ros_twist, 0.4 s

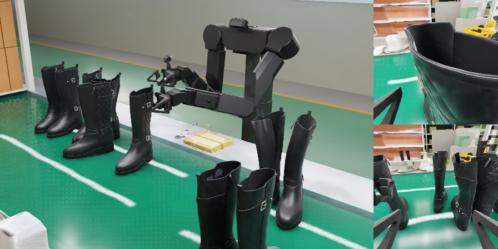R 538 -246 270, 98 -17 -13, -17 -99 0, 100. L 748 -73 225, 98 -16 -14, -16 -99 -2, 99. Base. Camera 1894 1203 769, -69 -63 -34, -67 74 0

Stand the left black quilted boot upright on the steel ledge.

right_twist: {linear: {x: 0.000, y: 0.000, z: 0.000}, angular: {x: 0.00, y: 0.00, z: 0.00}}
right_gripper: {position: 0.099}
left_twist: {linear: {x: 0.006, y: -0.018, z: 0.008}, angular: {x: -0.06, y: 0.03, z: 0.00}}
left_gripper: {position: 0.099}
cmd_vel: {linear: {x: 0.000, y: 0.000}, angular: {z: 0.000}}
